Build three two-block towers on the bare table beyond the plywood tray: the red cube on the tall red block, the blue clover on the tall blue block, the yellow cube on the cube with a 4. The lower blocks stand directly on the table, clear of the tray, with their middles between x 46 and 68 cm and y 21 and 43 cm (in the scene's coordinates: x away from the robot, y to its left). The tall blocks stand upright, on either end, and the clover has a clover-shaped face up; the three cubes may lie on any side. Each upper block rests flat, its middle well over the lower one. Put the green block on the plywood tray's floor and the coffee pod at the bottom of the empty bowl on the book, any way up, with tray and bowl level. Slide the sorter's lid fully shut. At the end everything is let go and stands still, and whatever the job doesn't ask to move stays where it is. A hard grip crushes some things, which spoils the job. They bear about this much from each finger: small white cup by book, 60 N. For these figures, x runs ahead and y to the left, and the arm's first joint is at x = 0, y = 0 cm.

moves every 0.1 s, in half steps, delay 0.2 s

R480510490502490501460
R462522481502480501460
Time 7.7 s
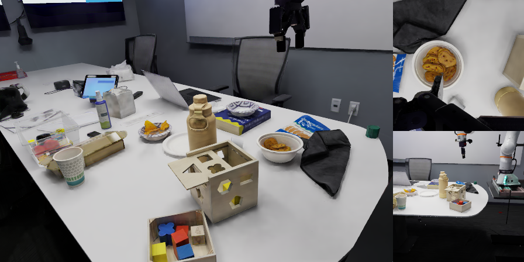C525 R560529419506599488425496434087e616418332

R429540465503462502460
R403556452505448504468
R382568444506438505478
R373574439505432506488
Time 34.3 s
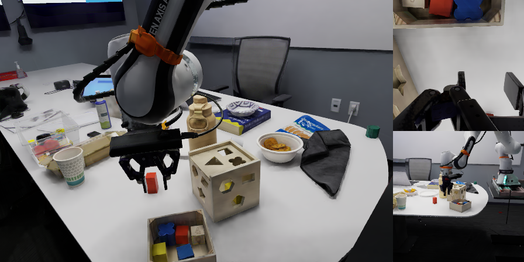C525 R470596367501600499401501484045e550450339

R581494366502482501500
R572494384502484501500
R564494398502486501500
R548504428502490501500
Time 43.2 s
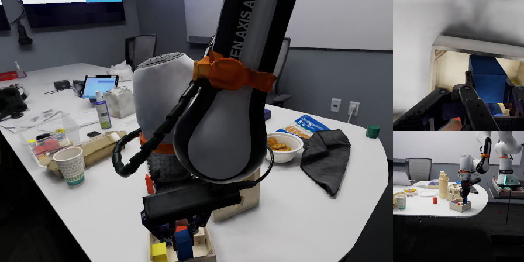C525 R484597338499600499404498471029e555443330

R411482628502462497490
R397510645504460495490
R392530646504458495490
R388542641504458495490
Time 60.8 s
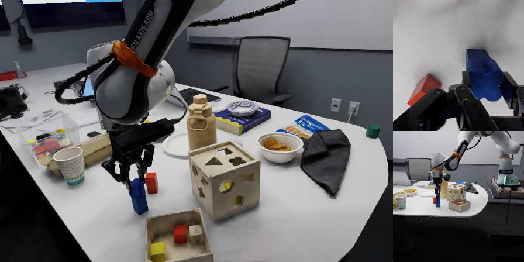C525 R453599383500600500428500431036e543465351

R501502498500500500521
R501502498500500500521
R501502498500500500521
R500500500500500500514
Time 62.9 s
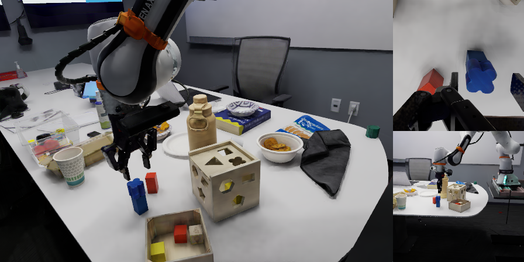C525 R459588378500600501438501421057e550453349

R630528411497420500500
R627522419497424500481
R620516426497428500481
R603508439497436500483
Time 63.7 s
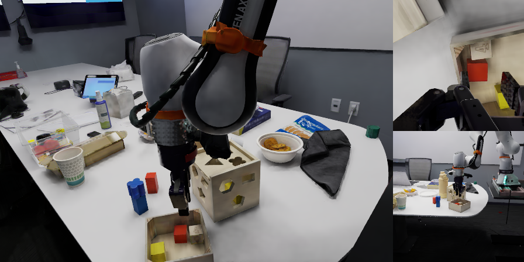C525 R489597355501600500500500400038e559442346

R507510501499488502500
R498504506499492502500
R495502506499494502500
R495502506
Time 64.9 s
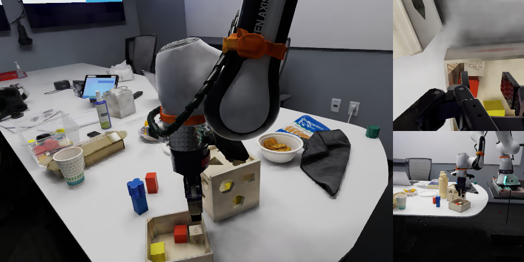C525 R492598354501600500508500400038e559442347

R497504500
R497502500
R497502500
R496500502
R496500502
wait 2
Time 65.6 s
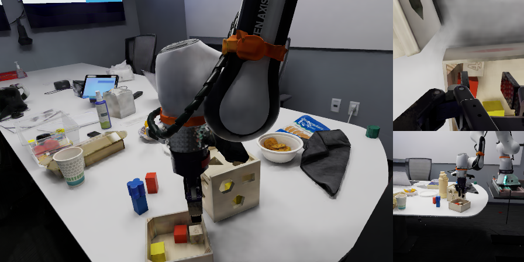C525 R492599354500600500508500400038e559442347

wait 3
R496500502
R491502505500502500500
R491502505
R494502505
R495510504
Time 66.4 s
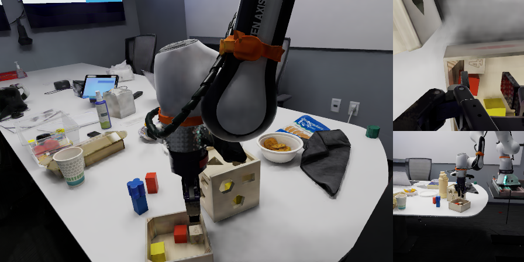C525 R490599354500600500507500400038e559442347

R495518504
R493526502
R492530504
R492524504
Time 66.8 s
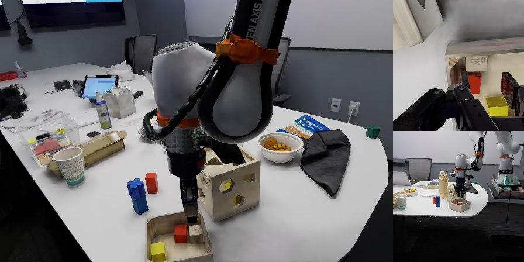C525 R490600355500600499507499400038e557444348

R494514505
R495506504
R498502503
R498500503
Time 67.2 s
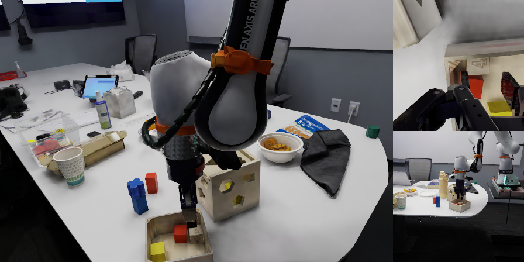C525 R489603355501600499507499400038e555446348

hold
hold
hold
R501506498
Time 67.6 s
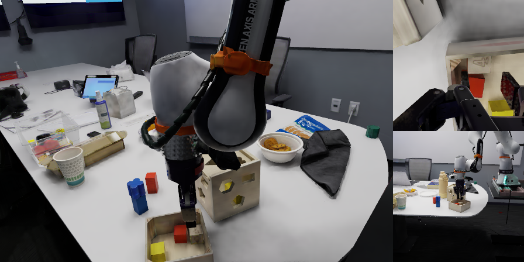C525 R489603355500600499506499400038e555446348

R501512498
R501518498
R501520498
R500522500
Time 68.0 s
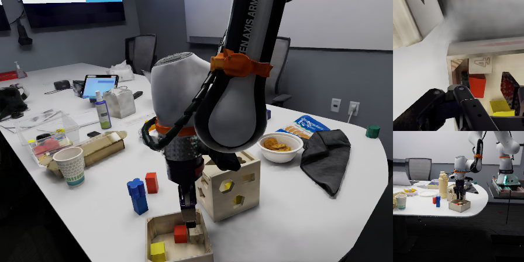C525 R489604355500600499506499400038e555447348

R497522500
R496522499
R496522499
R497522500
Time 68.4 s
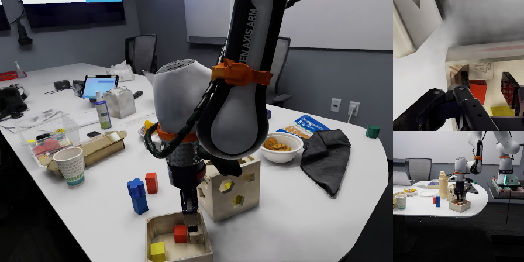C525 R489607355500600499506499400038e553449348

R497522500
R497522500
R497522500
R497516500
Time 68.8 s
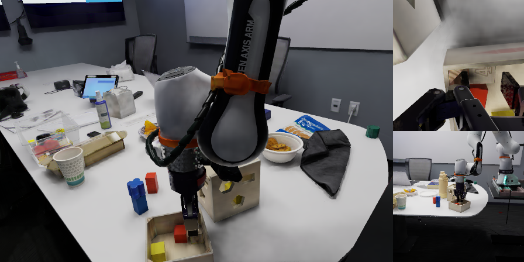C525 R489610355500600499506499400038e551451349

R496516502
R494516501
R494512501
R497510500
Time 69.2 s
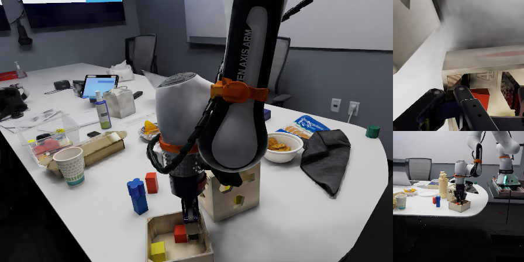C525 R489613355500600499506499400038e550453349

R497506500
hold
hold
hold
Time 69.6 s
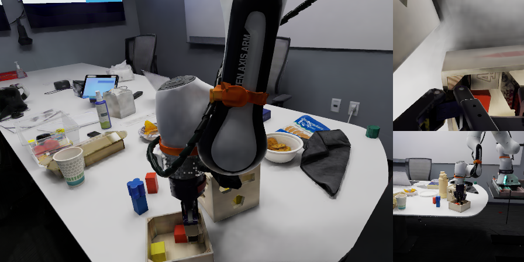C525 R489614355500600499507499400038e549454349

hold
hold
hold
hold
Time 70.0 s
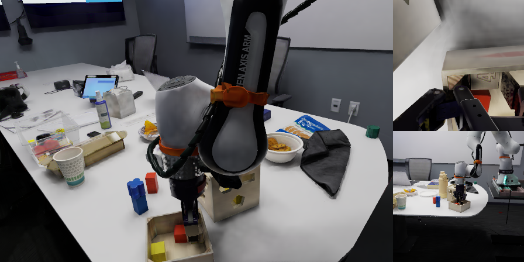C525 R489614355500600500508500400038e549454349

hold
hold
hold
hold
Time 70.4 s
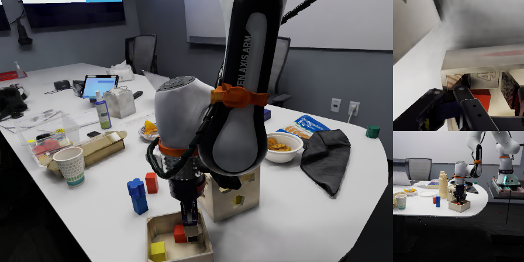C525 R489614355500600500507500400038e549454349

R500500500500500500462
R500500500500500500462
R500500500500500500464
R501498498500500500471
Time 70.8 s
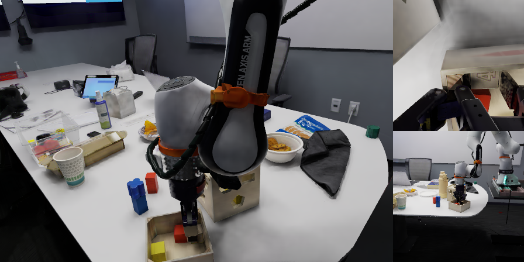C525 R489614355500600500507500400029e549454349

R501498498500500500471
R501498498500500500471
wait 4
R512478494
R523458487
R524430486
R523400487
R521370489
R522348492
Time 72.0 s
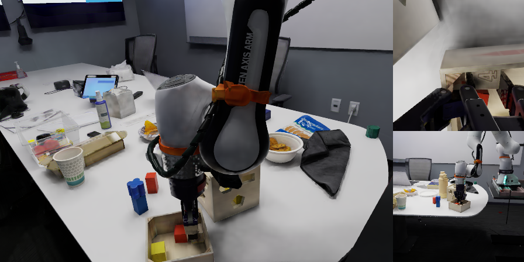C525 R489611355499600500507500400029e552450348

R494358498500488497490
R466376504498476496490
R413428514497456498490
R369474522495442496490
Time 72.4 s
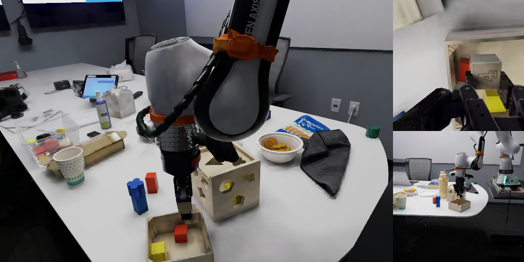C525 R485593354499600502511502401029e558443346

R345512527495434496490
R334540528495432496490
R344552525495434496490
R350554523495438496490
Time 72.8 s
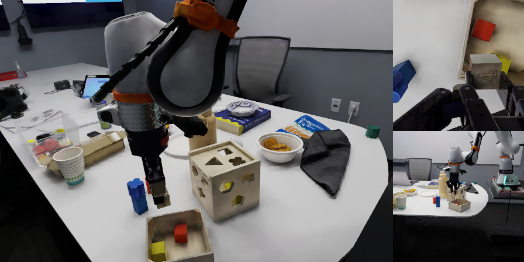C525 R467588357499600502539503408029e555447348

R376556520495446496490
R394558516494454498490
R425564512494468498490
R447570510494480498490
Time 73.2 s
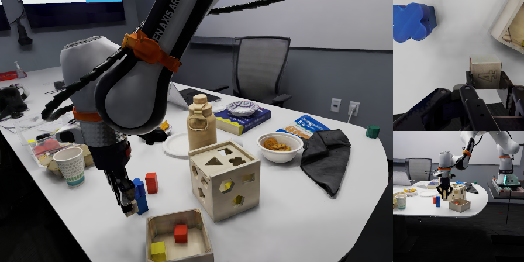C525 R449597360500600503562502422029e545462352

R467566507494488498490
R476560504496492499490
R482548501496494499490
R484538501496494499490
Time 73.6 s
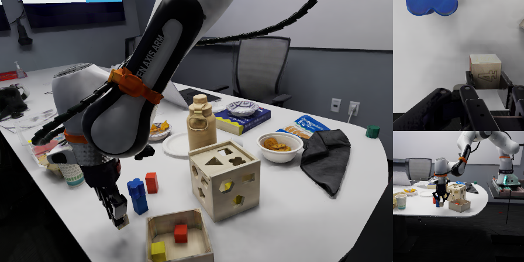C525 R444608361501600502567501426029e540474353

R484520498496494502490
R486506499496494502490
R486494499496494502490
R486490499498494503490
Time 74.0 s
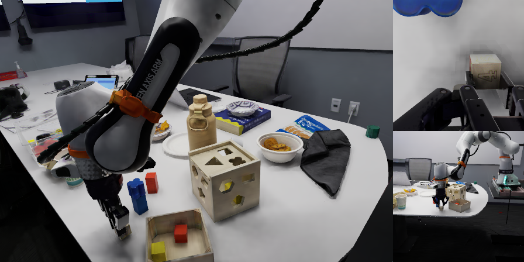C525 R444614361501600501567500426029e539479354

R488488499496496502490
R488490499
R491492498
R497494498
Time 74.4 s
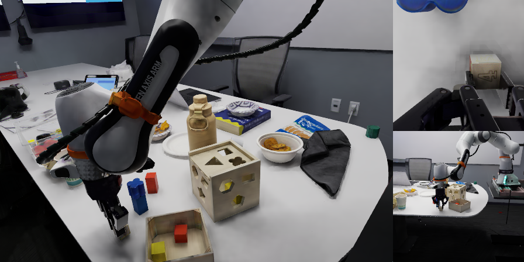C525 R443614361501600501568501427029e539480354

R501502498
R504508498
R504512501
R503514500
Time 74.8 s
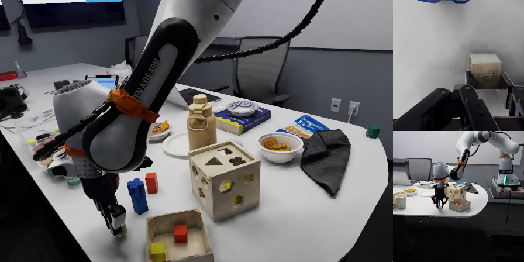C525 R442613361500600501569501428029e539480354

R501510498
R501506498
hold
hold
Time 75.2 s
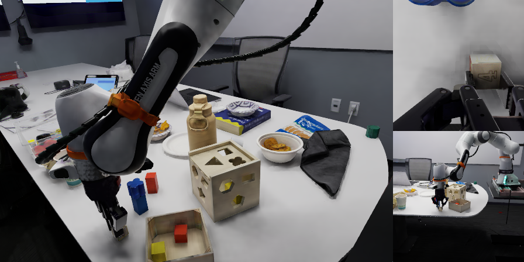C525 R442615361500600501569500428029e538481354

hold
hold
hold
hold
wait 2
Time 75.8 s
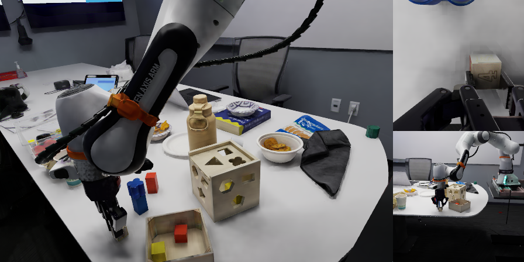C525 R442615361500600500568500427029e538481355

hold
hold
R501500498500500500521
R500500500502500501521
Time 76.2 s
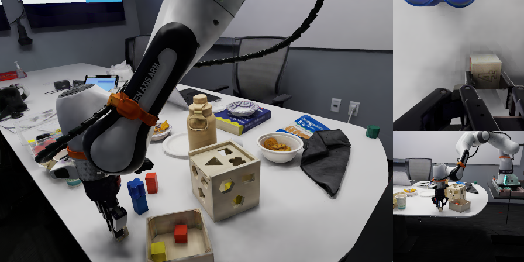C525 R442615361500600500568499427029e538481355

R500500500502500501521
R500500500502500501514
R500500500502500501505
hold
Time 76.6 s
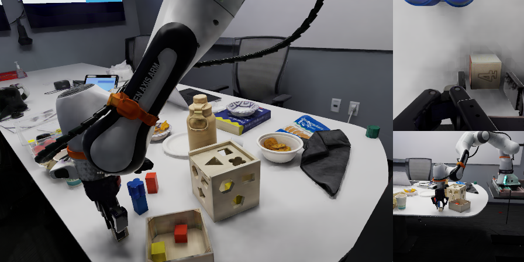C525 R442615361500600499568499427050e538481355

hold
hold
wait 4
R512482497
R522462497
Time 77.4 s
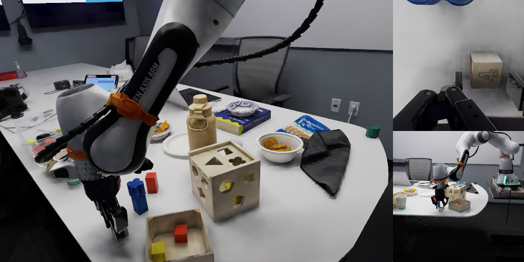C525 R442615361500600499568500427050e538481355

R528436496
R530412498
R550398488501516498500
R574396476500532497500
